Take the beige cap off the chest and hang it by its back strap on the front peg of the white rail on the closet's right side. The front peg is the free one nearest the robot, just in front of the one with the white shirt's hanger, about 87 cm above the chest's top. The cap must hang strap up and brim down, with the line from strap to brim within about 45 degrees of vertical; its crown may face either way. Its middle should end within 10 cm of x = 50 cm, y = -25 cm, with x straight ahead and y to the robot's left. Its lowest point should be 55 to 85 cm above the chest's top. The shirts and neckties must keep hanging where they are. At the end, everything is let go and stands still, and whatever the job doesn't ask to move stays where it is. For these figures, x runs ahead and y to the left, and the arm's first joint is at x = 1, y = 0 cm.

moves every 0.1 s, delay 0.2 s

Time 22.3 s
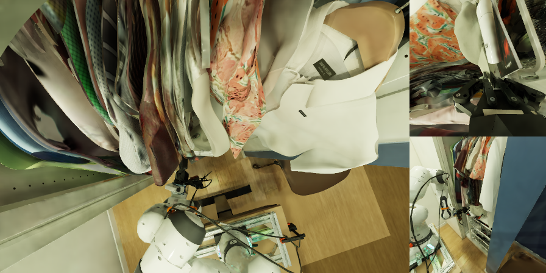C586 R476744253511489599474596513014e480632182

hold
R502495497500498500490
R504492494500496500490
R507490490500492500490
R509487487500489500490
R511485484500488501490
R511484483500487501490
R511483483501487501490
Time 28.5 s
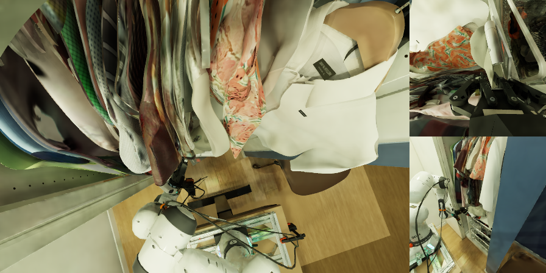C586 R480742248537473589482592535022e474644181

R496501508499497498488
R497502507499498499491
R498502505499498500491
R499502503499499500492
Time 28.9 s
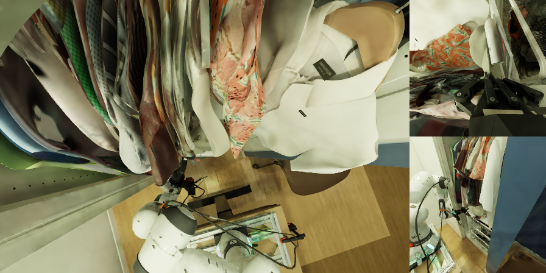C586 R479742249535473590483592534008e474644181

R500502502
R500502501
R500502500
R500503500
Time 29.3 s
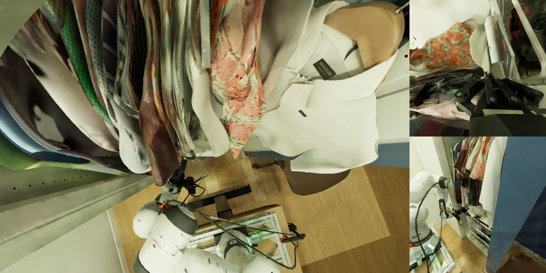C586 R479742250534473590483593534008e475643181

R500503500
R500503500
R500503500
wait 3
R501497500506502498492
R502492501511504496492
R503488501511503496492
R504485499510502496492
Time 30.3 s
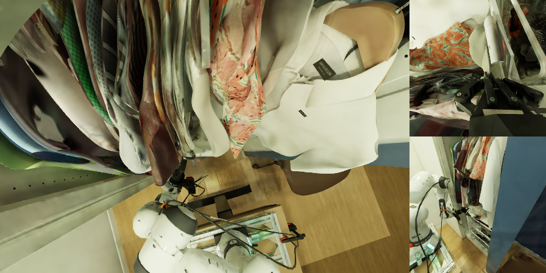C586 R479742250534473590483592534008e475644182

R503486495508501496492
R501487493507501496492
R500488492507501497492
R500488492507501497492
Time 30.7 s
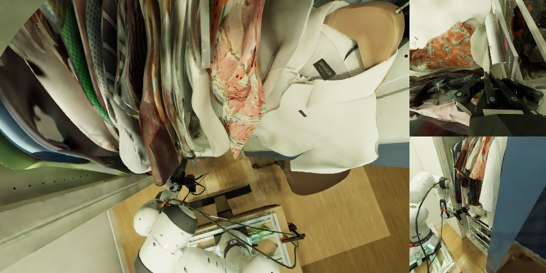C586 R480741252535471589484592537008e475645182

R500488492507501497492
R500488492507501497492
R500490492506501497492
R500493493505501498493
R500496495504501499493
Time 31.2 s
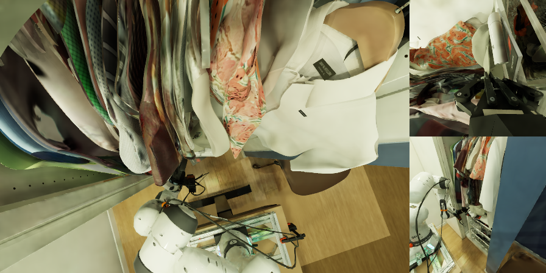C586 R480739251534467588486591539007e474645182

R500498497
hold
R501499501
R502499502
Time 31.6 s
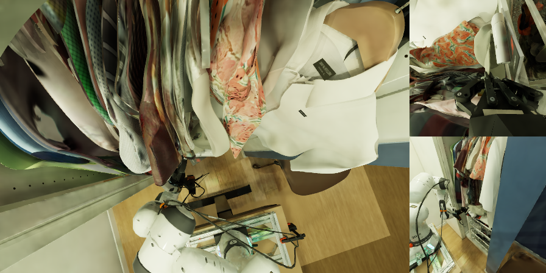C586 R480738250534464587487590542007e473647181

R502499502
hold
hold
hold
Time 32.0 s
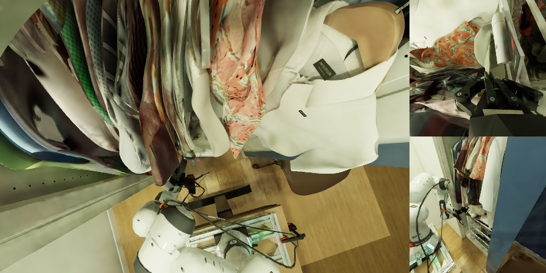C586 R480738250534463586487589543007e473647181

hold
R503492499
R504483498
R513477487501504501493
R522474476502507503493
R522477473502508503493
R522478468502508503493
R523478466503509503493
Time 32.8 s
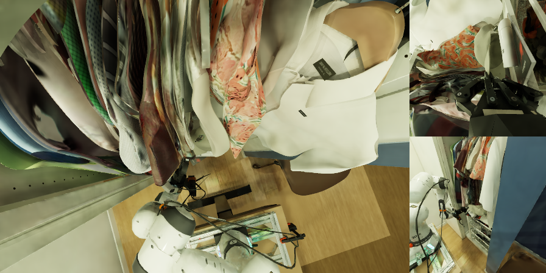C586 R485733244541460582489587548007e473645180

R526477463504510503493
R519482473502507502493
R519480473503507501493
R521478471503508501493
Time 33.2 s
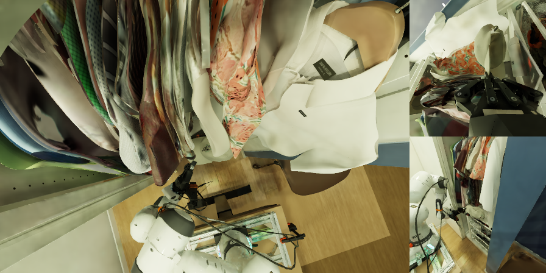C586 R491729235549458576492585552007e473643179

R524475466505510501493
R517479474503507501493
R517477475504506500493e502485494
R519474473504506499493
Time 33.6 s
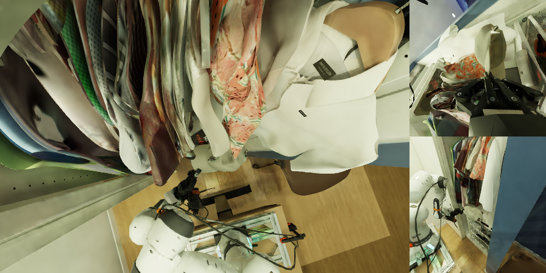C586 R497724226555454569498582557007e473642178

R522469468506507498493
R515474475504505498493
R518467469506506496493
R523459462509507494493
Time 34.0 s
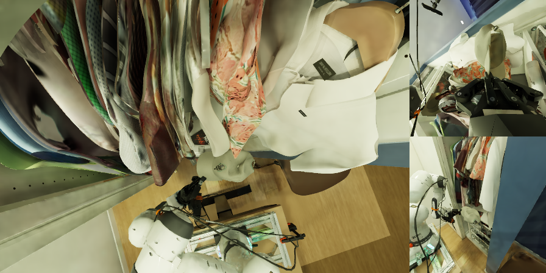C586 R504718217559448561505578562007e473641177

R529448458513508490493
R532442459515507486493
R531440469516504483493
R531440477516503482493e499489491
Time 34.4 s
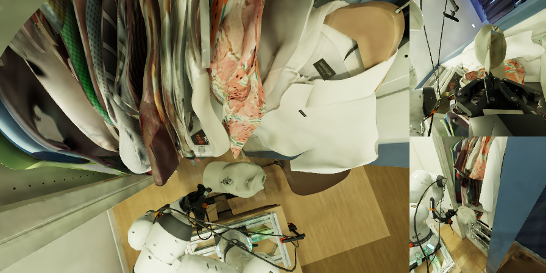C586 R511708206559436550518570569007e472640176

R528441486516500481493e499490493
R525441492515499480493
R521440498514497479493
R519441502513497479493
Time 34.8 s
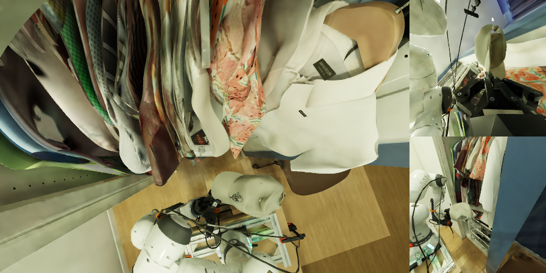C586 R519692200544418536532552579007e472640176

R518440508512496478493
R517439512511495478493
R516436520509493477493
R516434527506492477493e517476509
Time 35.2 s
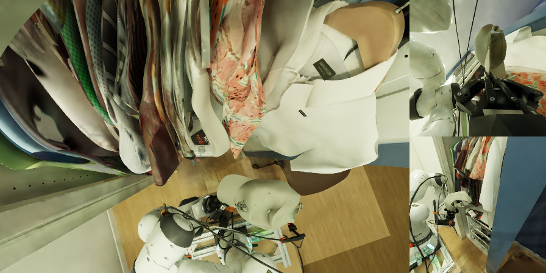C586 R524676201521405524541531586007e474639178

R520430532503492477493e523469512
R524428533501493477493
R529427531499494478493
R535428528497495479493
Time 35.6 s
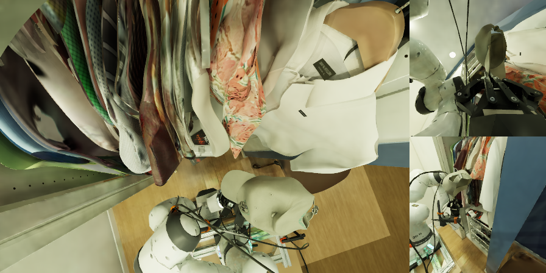C586 R528659209493402517540513591007e478636182

R539433522496498481493
R541437516496500482493e532465509
R538444509496501485493e522473503
R532449506496502486493
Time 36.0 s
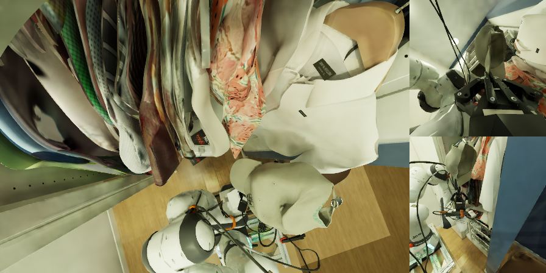C586 R538638218465408518539503592006e486629187

R523453504496501487493
R517454504496501487493
R511453506496500488493e489501490
R509452507495501488493e484508490
